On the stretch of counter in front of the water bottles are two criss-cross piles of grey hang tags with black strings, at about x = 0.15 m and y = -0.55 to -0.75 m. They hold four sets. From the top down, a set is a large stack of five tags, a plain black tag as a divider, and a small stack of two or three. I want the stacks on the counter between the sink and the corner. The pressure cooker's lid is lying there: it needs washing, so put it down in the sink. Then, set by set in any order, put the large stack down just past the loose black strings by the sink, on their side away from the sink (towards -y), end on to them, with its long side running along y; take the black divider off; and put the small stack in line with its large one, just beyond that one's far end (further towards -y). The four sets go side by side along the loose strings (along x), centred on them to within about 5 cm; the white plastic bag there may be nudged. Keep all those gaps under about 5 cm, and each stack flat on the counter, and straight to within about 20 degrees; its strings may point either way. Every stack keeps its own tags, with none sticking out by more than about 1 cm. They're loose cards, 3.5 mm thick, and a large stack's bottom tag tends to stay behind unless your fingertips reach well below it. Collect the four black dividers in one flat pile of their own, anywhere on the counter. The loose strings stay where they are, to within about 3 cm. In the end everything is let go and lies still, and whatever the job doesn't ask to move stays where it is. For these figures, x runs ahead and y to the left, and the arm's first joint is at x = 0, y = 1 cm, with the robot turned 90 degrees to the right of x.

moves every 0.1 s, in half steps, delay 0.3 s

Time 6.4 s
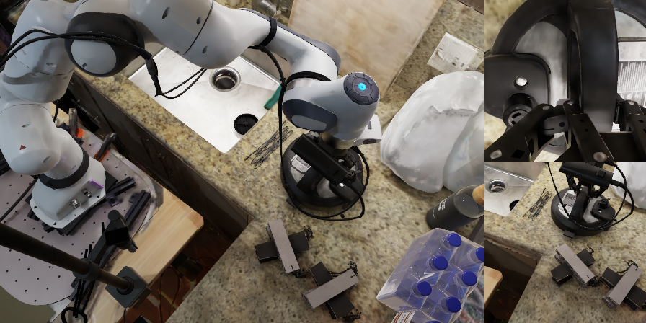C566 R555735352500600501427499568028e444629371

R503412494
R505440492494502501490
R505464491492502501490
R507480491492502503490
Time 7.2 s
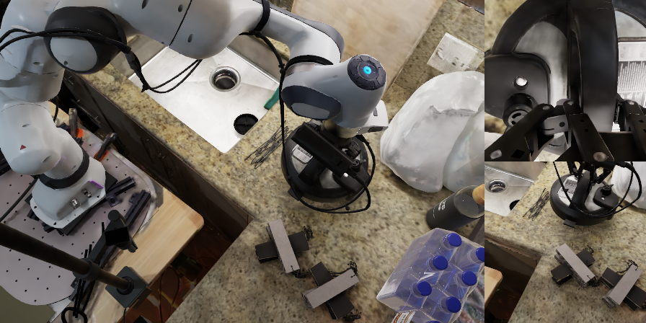C566 R554721353501600504426498567028e440623369

R511490495
R511496495
R509502495
R506506497
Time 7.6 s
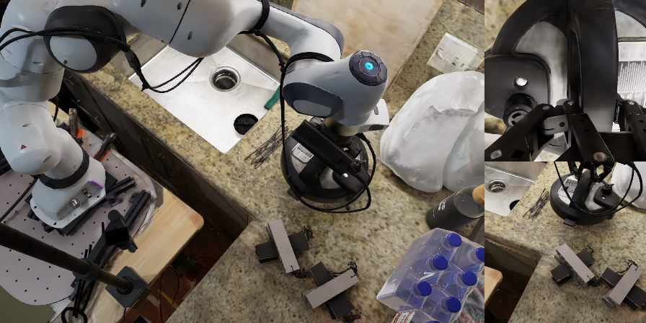C566 R554720352501600502426499568028e439623370

R502508498
R500504500
hold
hold
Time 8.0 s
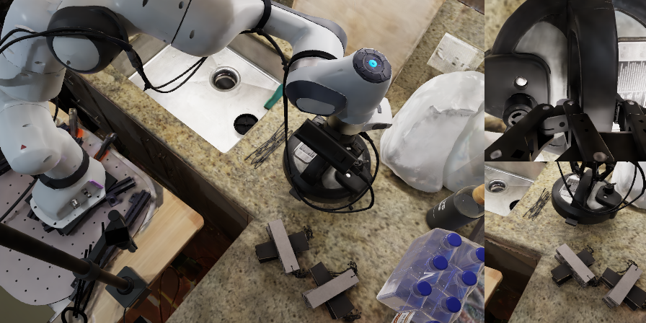C566 R555719352500600501427500568028e440624370

R500496500
hold
hold
hold
